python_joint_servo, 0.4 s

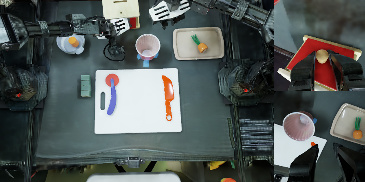R joints -30 2 -1 1 86 40, 172 -136 216, 1 3 -100, 37 -93 -2, 25. L joints 24 16 20 29 24 80, 248 35 59, 39 -39 -84, -7 89 -45, 22. Camera -223 -18 982, 20 0 -98, -2 -100 0
right.servo_j([-0.516, 0.042, -0.018, 0.013, 1.507, 0.697])
right.gripper.move(0.025)
left.servo_j([0.425, 0.282, 0.350, 0.511, 0.411, 1.402])
left.gripper.move(0.022)

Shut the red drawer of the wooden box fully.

right.servo_j([-0.536, 0.015, 0.029, 0.014, 1.520, 0.686])
right.gripper.move(0.026)
left.servo_j([0.456, 0.294, 0.334, 0.479, 0.407, 1.448])
left.gripper.move(0.000)
